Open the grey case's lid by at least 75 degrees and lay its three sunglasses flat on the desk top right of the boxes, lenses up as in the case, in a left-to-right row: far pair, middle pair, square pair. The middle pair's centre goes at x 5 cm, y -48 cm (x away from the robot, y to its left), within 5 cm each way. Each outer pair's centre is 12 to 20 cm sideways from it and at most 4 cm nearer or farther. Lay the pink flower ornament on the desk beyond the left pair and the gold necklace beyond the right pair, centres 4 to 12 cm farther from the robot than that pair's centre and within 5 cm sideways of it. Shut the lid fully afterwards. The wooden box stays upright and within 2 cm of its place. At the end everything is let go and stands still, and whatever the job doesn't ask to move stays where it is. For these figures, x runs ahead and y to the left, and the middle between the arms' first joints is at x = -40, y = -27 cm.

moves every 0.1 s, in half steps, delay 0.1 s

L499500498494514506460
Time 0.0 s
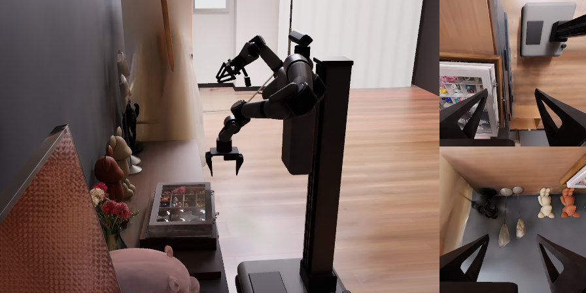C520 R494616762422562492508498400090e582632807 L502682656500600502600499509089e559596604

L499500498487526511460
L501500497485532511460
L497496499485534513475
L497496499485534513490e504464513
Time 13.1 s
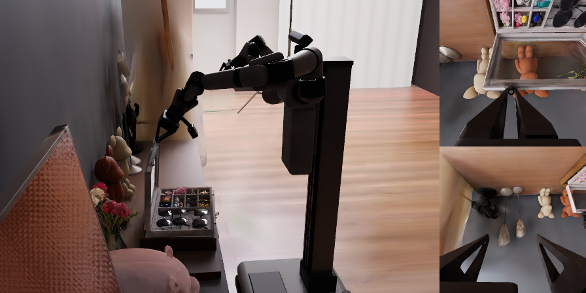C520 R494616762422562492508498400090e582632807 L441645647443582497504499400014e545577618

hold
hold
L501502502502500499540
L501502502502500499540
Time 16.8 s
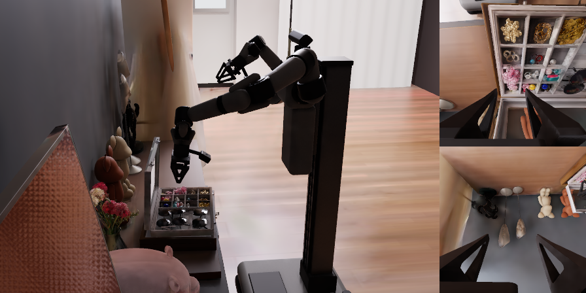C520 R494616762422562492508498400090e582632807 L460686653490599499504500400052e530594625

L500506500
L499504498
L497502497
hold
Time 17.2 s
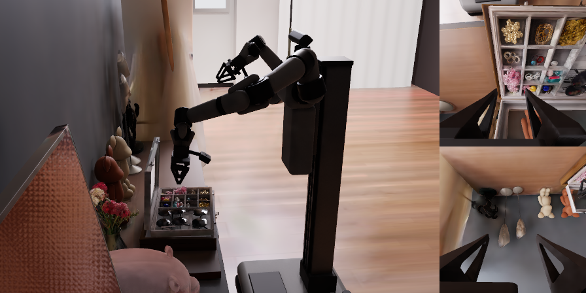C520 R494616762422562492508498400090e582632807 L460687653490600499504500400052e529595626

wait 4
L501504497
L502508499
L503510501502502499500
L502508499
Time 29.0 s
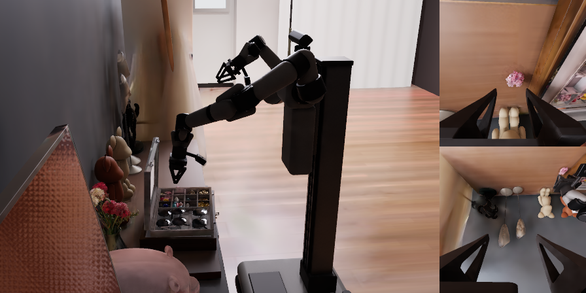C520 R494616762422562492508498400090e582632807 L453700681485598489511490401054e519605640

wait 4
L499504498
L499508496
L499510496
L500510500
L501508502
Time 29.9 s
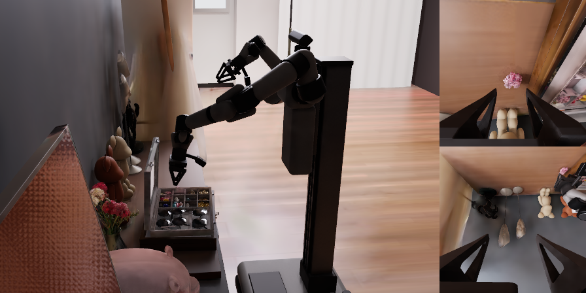C520 R494616762422562492508498400090e582632807 L453701680485598487511489401054e519606641

L500508500
L500510500
L500510500
L501508502
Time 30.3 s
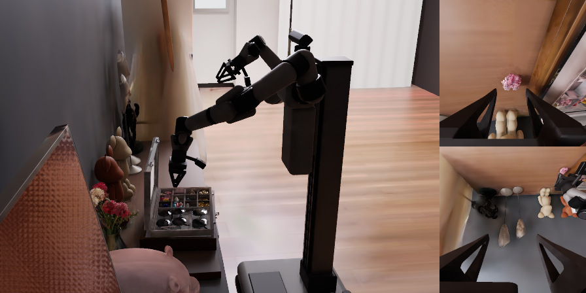C520 R494616762422562492508498400090e582632807 L453703679485598487511489401054e519607641

L501508502
L501510502500500500500
L501510502
L499508503
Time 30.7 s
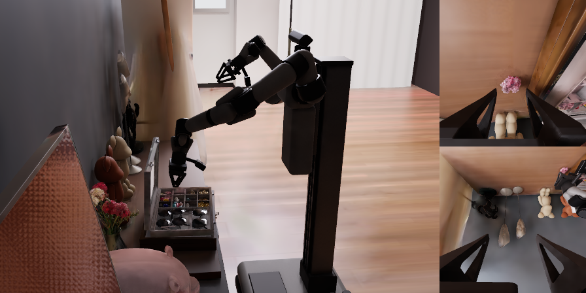C520 R494616762422562492508498400090e582632807 L453705678485598487511489401054e519608641

L498508501
L499510503
L499508504
L499508504
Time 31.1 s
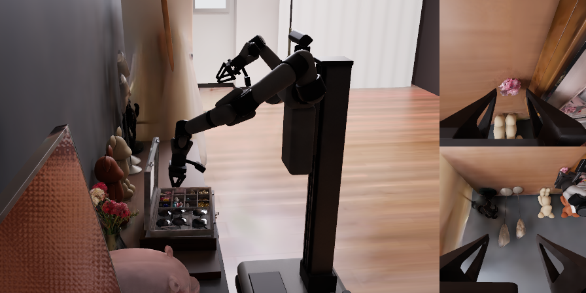C520 R494616762422562492508498400090e582632807 L453707678485598486511488401054e519609642

L499508504
L499510503
L499510504
L499508504
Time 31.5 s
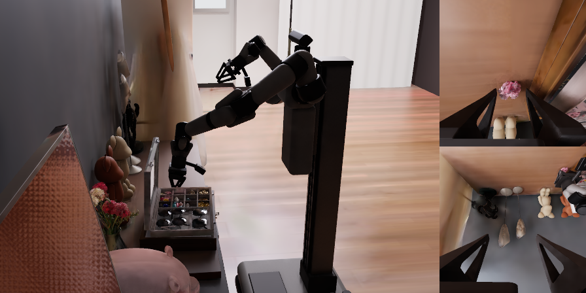C520 R494616762422562492508498400090e582632807 L453709677485598486511488401054e518610642

L498508507
L497508505
L498506507
L500502506
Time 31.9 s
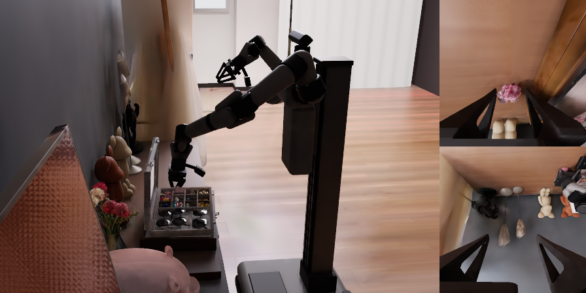C520 R494616762422562492508498400090e582632807 L453711677485598486511488401054e518611643

L498498507
L500498506
L500498506
L500498506
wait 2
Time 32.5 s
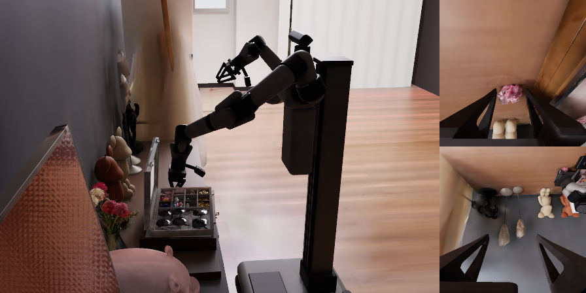C520 R494616762422562492508498400090e582632807 L452711677485598487511488401054e518612643

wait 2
L500500500500500500495
L500500500500500500495
L500500500500500500492
L500500500500500500492
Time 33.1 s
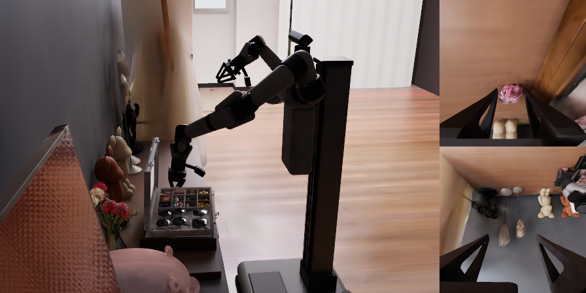C520 R494616762422562492508498400090e582632807 L452711677485598487511489401049e518612643

L500500500500500500492
L500500500500500500492
L500500500500500500492
L500500500500500500492
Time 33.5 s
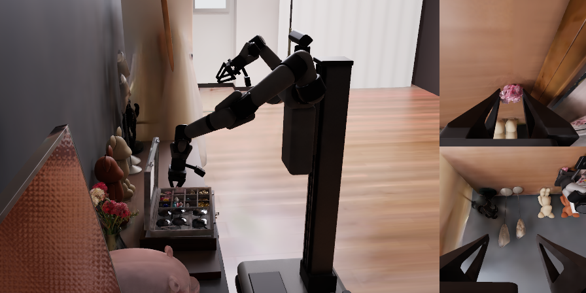C520 R494616762422562492508498400090e582632807 L452711677485598487511489401039e518612643

L500500500500500500495
L500500500500500500495
L500500500500500500506
hold
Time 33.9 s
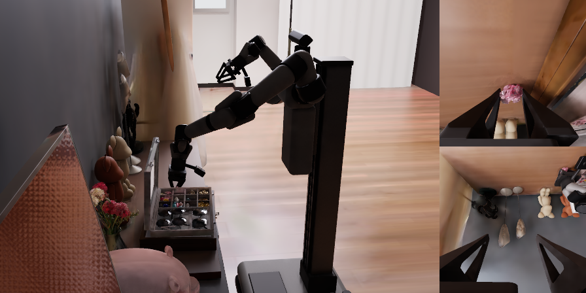C520 R494616762422562492508498400090e582632807 L452711677485598487511489401039e518612643

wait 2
L499482503
L499462504
L488460529503498501500
L476468543503496503500
L477486558505498503500
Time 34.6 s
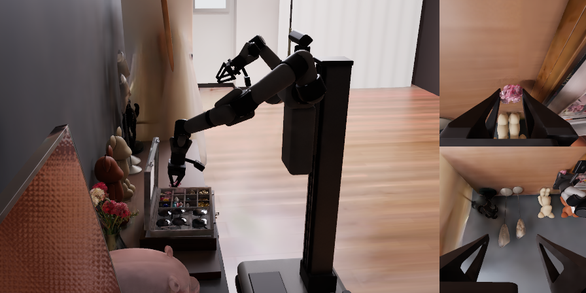C520 R494616762422562492508498400090e582632807 L451705682484598489511491401039e518610644

L484496562
L488502548503498501500
L490502528
L492512513
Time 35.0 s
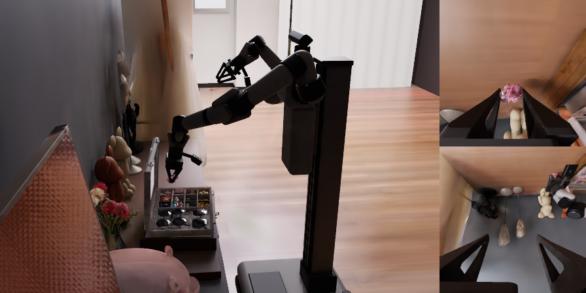C520 R494616762422562492508498400090e582632807 L448704693484598493512494401039e515611650

L493520504
L497522505501498502500
L498518507
L497512505
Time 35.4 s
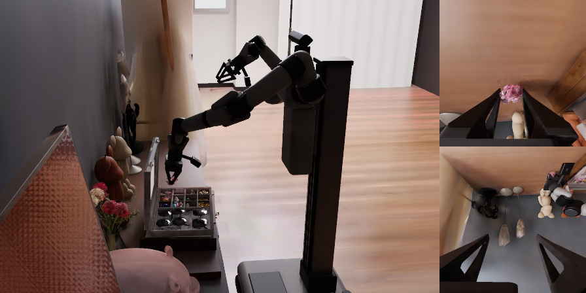C520 R494616762422562492508498400090e582632807 L447707694483598492512494401039e515614652

L498510501
L496508501
L496510499
L498510501
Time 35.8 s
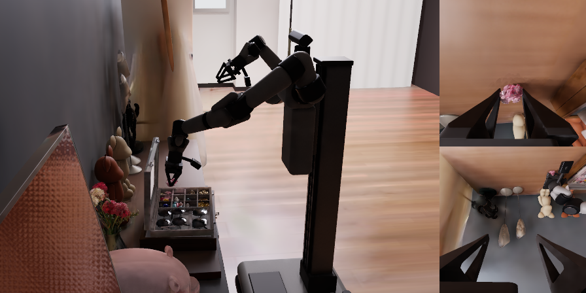C520 R494616762422562492508498400090e582632807 L447709695483598492512494401039e515615653

L498510501
L497504499
hold
hold
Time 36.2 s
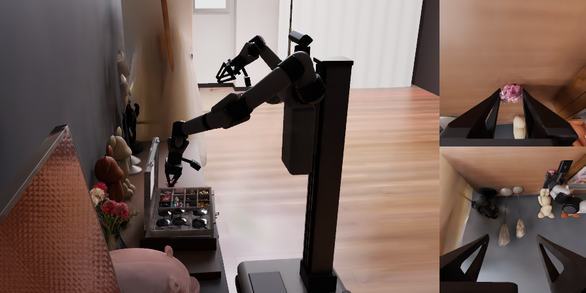C520 R494616762422562492508498400090e582632807 L447711695482598492513494401039e515616654

L499502496
L499502496
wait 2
L499502498500500500517
L501502497500500500517
L500500500500500500511
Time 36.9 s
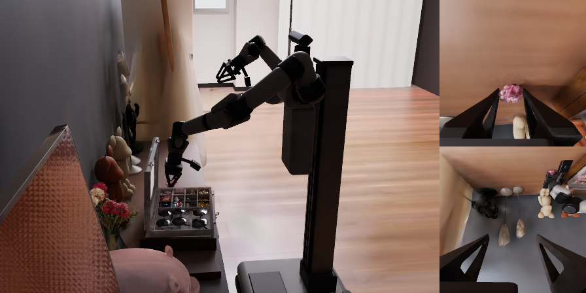C520 R494616762422562492508498400090e582632807 L447711695483598492513495401049e515616654

hold
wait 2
L503482501
L507466502
L505452496
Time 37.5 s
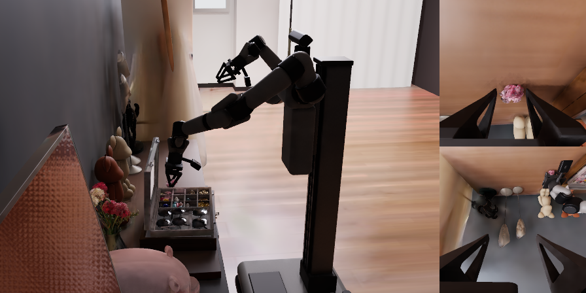C520 R494616762422562492508498400090e582632807 L448709696483598494513496401054e515615653

L504454486
L505444452498500494500
L509430425499500492500
L513440412499500490500
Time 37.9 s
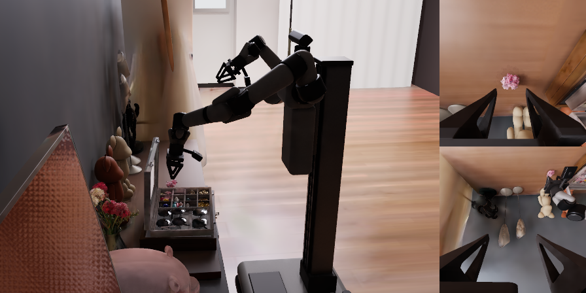C520 R494616762422562492508498400090e582632807 L450699693485599495512497401054e516609647

L520456418498500488500
L528468436499502485500
L539478445501504483500
L547486445503504478500
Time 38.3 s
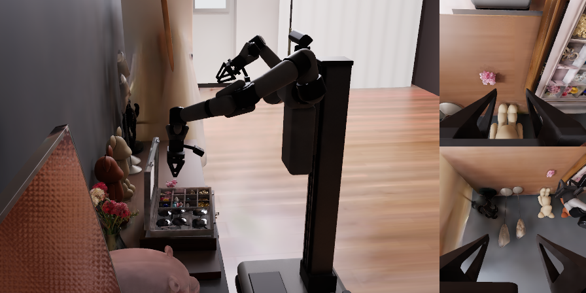C520 R494616762422562492508498400090e582632807 L454691679494600495510496401054e519602639

L554496440503502476500
L534498457501500485500
L535500459501502485500
L548500455501504479500
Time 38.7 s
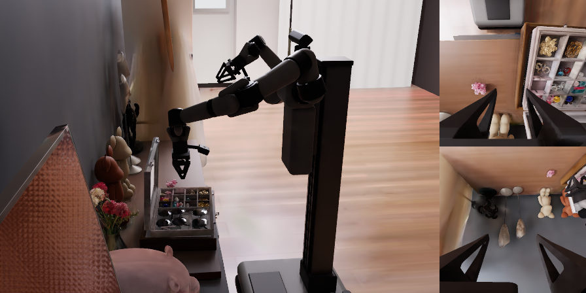C520 R494616762422562492508498400090e582632807 L463690670507600498508497400054e522600635

L554502447503504476500
L539504452501502483500
L532502464499500485500
L535502472501502485500
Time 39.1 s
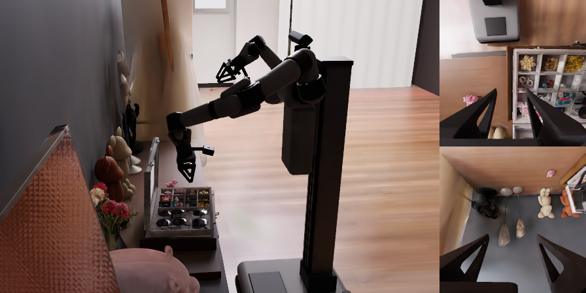C520 R494616762422562492508498400090e582632807 L471689662520598499505498400054e523600633

L531502473500502487500
L525502475501502489500
L522502478499502492500
L517502482500500494500
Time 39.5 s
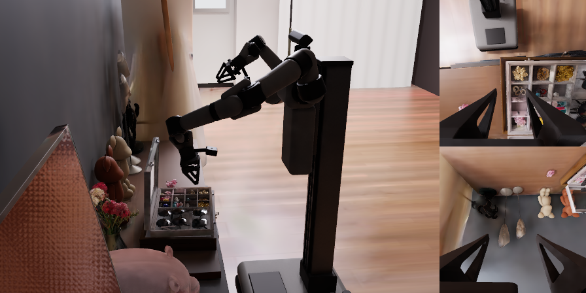C520 R494616762422562492508498400090e582632807 L476690658528596500503499400054e523600632

L516502484500500494500
L514502485
L513502487500502494500
L513502489
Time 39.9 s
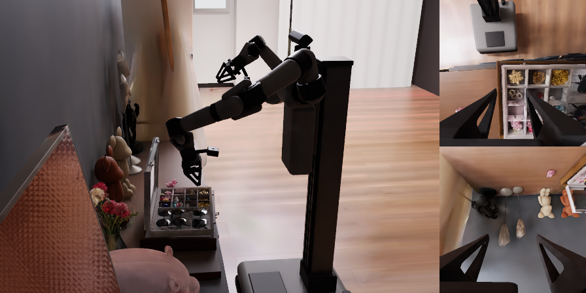C520 R494616762422562492508498400090e582632807 L478690656530595501503500400054e524600632

L510502491
L510502492501502496500
L508502491
L505502496
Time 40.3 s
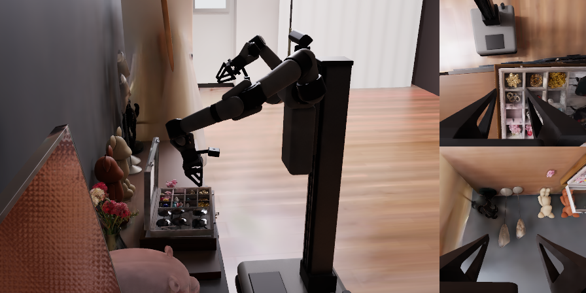C520 R494616762422562492508498400090e582632807 L480690654533594501503500400054e524600632

hold
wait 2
L504504501498500501495
L506508500500500500495
L504510499500500500492
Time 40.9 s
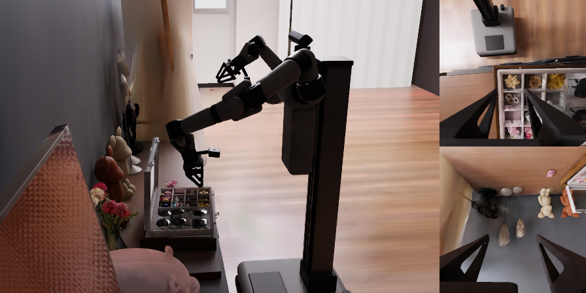C520 R494616762422562492508498400090e582632807 L481690654533594501502500400051e524601632

L503508495498498501492
L503508497500498500492
L502508499500498500492
L503510497500498500492
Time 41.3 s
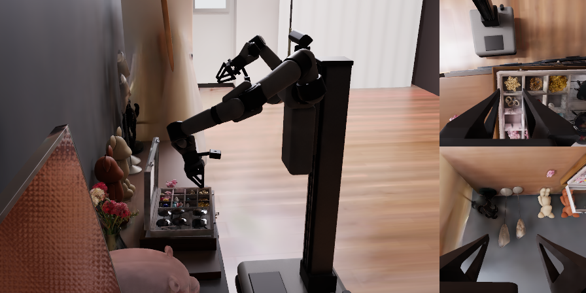C520 R494616762422562492508498400090e582632807 L481692654534594500502499400040e524602631

L501508497500498500492
L502508499
L502510499
L504512499
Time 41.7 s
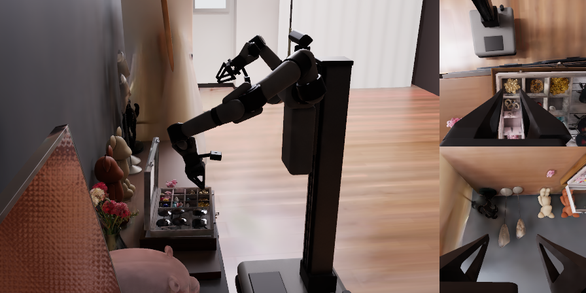C520 R494616762422562492508498400090e582632807 L482694654534594500503499400031e524602631

L504510499
L501508497
L501508497
L500510500
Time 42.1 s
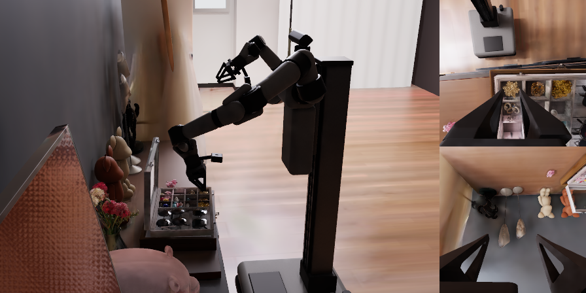C520 R494616762422562492508498400090e582632807 L483696654534594500503499400031e524604631

L500508500
L500508500
L500508500
L500508500
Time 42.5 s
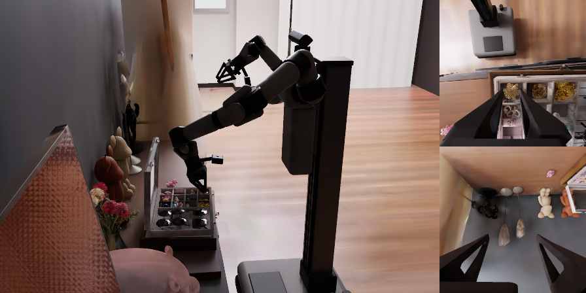C520 R494616762422562492508498400090e582632807 L484697654534594500503499400031e524605630

L499508498
L500508500
L502508499
L502508499
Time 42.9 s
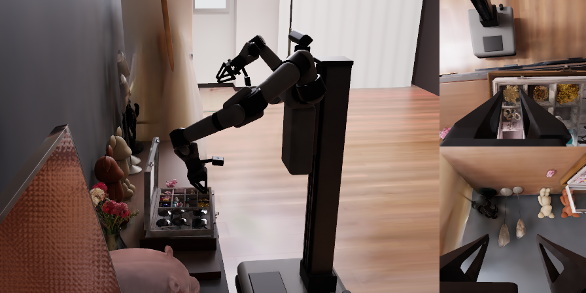C520 R494616762422562492508498400090e582632807 L484699654534594500503499400031e525605630

L502508499
L500506500
hold
hold
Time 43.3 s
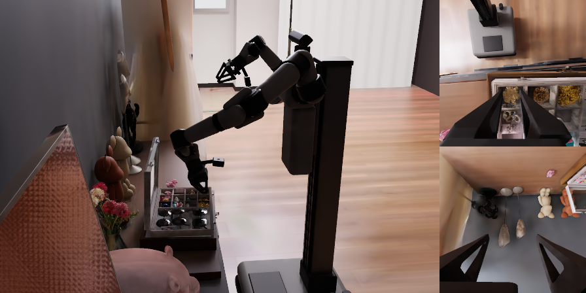C520 R494616762422562492508498400090e582632807 L485700654534594500503499400031e525606630

hold
L500502500501498502495
L500502500500500500495
L499502498500500500492
L501502497500500500492
L502502499500500500492
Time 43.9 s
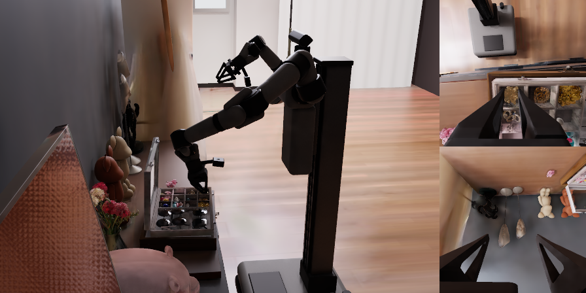C520 R494616762422562492508498400090e582632807 L484700654534594500503499400025e525606629

L502502499500500500495
L500502500500500500495
L500502500500500500506
hold
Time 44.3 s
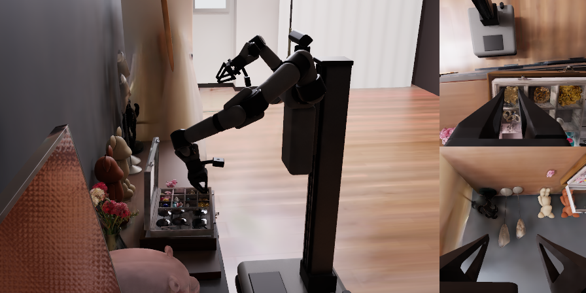C520 R494616762422562492508498400090e582632807 L484700654533594500503499400025e525606629

hold
hold
L498478501
L496454501
L489434516502484499500
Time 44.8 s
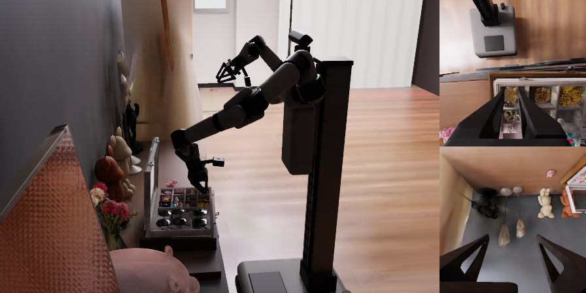C520 R494616762422562492508498400090e582632807 L485698655534594501504500400025e525605629

L483428531504468501500
L478448547506462500500
L477466558506462500500
L487482538502478499500
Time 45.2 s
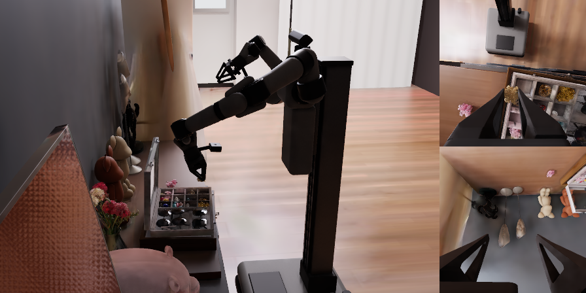C520 R494616762422562492508498400090e582632807 L481688663533593513526504403025e526597630

L488492542502482499500
L479498553504474499500
L481496552506478500500
L486498561506480500500
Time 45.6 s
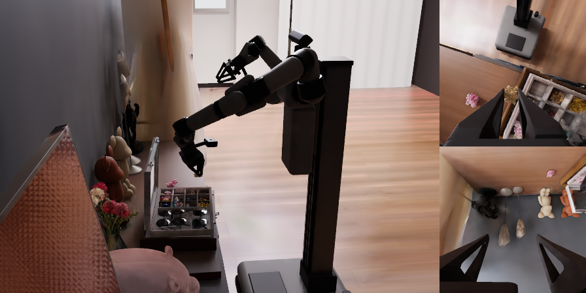C520 R494616762422562492508498400090e582632807 L478687671531593521542506410025e526596630

L480500568506470498500
L483498558506476498500
L484496560508478499500
L480500568508472499500
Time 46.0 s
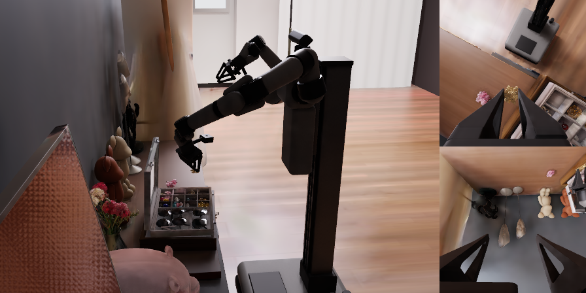C520 R494616762422562492508498400090e582632807 L474688682527592529558509419025e525597632

L485500557506478498500
L487498563508478498500
L478498568508470499500
L483498558506476500500
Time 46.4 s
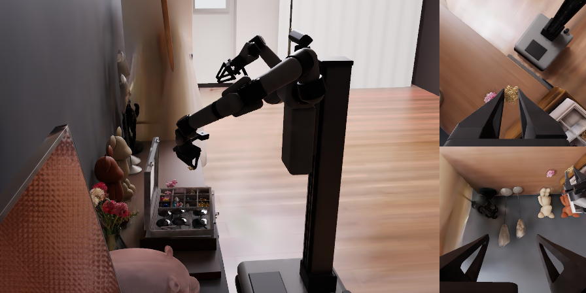C520 R494616762422562492508498400090e582632807 L470689693521590537572511432025e524598634

L487496563506478498500
L478496568508472498500
L483494563508478499500
L486496566508478499500
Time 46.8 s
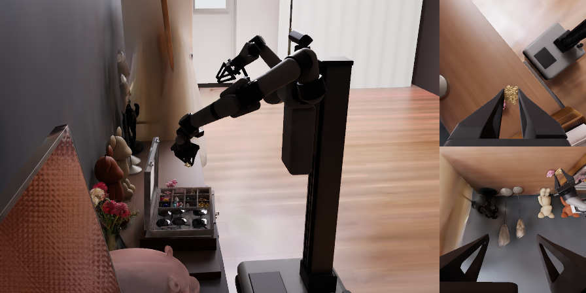C520 R494616762422562492508498400090e582632807 L467690704514589544584513447025e522600636

L479498570508470499500
L483496563508478499500
L488494567508480499500
L479494570508470498500
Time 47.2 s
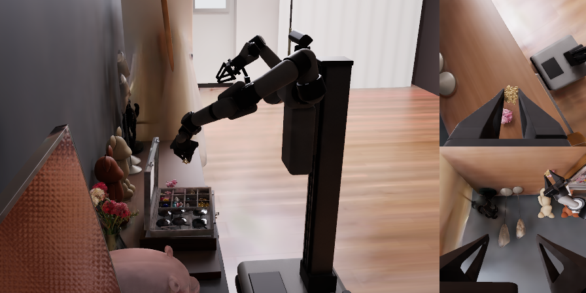C520 R494616762422562492508498400090e582632807 L463691715506587549592515463025e520603640

L484494560506476498500
L488494567508478499500
L479498570508472499500
L484498560508478498500
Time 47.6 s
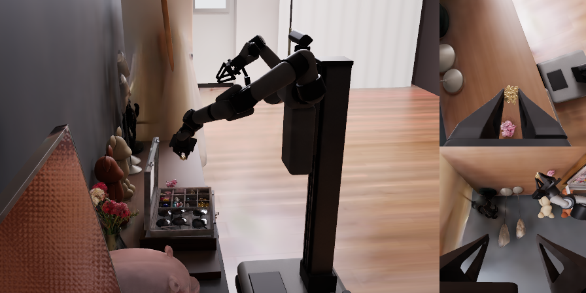C520 R494616762422562492508498400090e582632807 L459691727496585552597515482025e517608645

L488496567508478498500
L477496566508470499500
L483498556506476498500
L490498566508478498500
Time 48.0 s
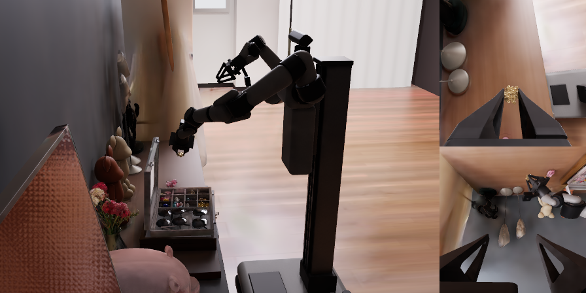C520 R494616762422562492508498400090e582632807 L455691738487583555599515501025e515614653

L478498568508470499500
L486498559508476498500
L492498566508478498500
L478496568508470498500
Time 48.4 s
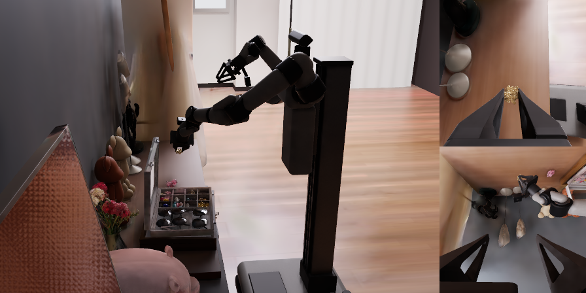C520 R494616762422562492508498400090e582632807 L451692749477581555597514519025e514620662

L486496561508476498500
L494504565510476497500
L484516562508466498500
L490538547508462498500
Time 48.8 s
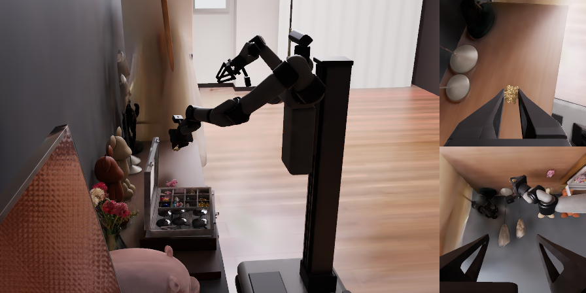C520 R494616762422562492508498400090e582632807 L446694760467578552591512540025e515625673

L502542539510466499500
L502530520508480498500
L501526510506484498500
L495522504506482500500
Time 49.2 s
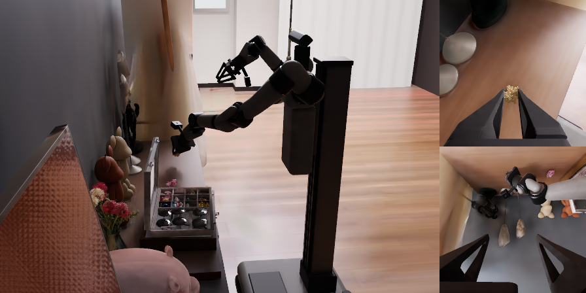C520 R494616762422562492508498400090e582632807 L446702764458577547581509558025e518632683

L501524510506484500500
L500520506504488501500
L497512505504490501500
L496504508504492501500
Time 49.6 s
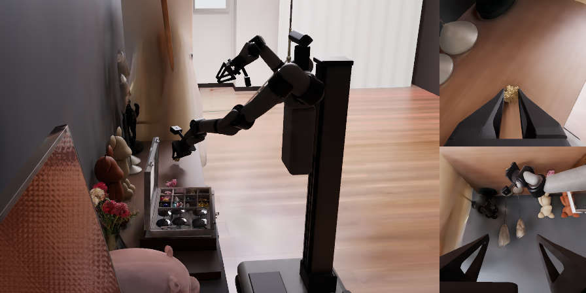C520 R494616762422562492508498400090e582632807 L446708764453576545575507566025e519635686

L496502506
L497502505
L497502503
L497504503
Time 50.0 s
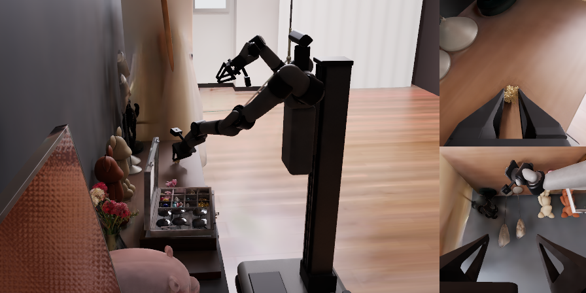C520 R494616762422562492508498400090e582632807 L446710765452576544573507568025e520635688

L495504504
L499506504e506512504
L501506502e504514499
L504506499
